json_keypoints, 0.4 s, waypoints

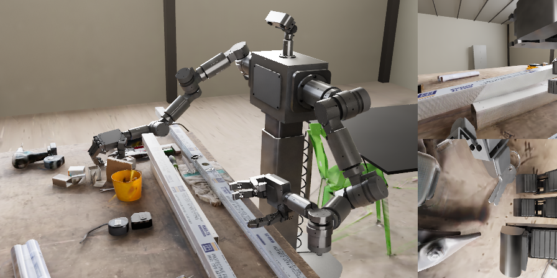R 699 -378 7, 11 0 -99, -94 33 -10, 19, tips -60 -77 127, -63 -102 126, -38 -116 123, -6 -90 64. L 367 427 130, 93 1 -36, 13 -94 32, 129, tips -62 47 146, -94 192 126, -74 219 119, -11 105 32. Camera 943 1678 861, -32 -88 -34, -94 34 0
{"right": {"points": [685.4, -377.8, 125.8, 717.0, -384.4, 8.6, 680.3, -371.6, 4.5], "thumb": [-59.7, -76.9, 127.3], "index": [-63.0, -102.2, 126.2], "middle": [-37.9, -116.1, 122.9], "ring": [-5.6, -90.2, 64.4]}, "left": {"points": [254.9, 425.9, 173.2, 376.4, 356.5, 153.6, 357.4, 496.6, 106.6], "thumb": [-61.7, 47.2, 146.5], "index": [-94.5, 191.6, 126.2], "middle": [-73.8, 219.1, 119.3], "ring": [-11.1, 104.9, 32.3]}}

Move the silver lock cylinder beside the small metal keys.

{"right": {"points": [685.5, -377.9, 125.8, 724.1, -386.7, 9.4, 673.2, -369.4, 3.7], "thumb": [-59.3, -73.1, 131.0], "index": [-65.9, -108.6, 131.3], "middle": [-42.1, -126.3, 130.5], "ring": [-5.6, -90.0, 63.8]}, "left": {"points": [254.9, 426.1, 173.1, 376.3, 356.6, 153.6, 357.5, 496.7, 106.5], "thumb": [-61.7, 47.1, 146.5], "index": [-94.7, 191.8, 126.1]}}
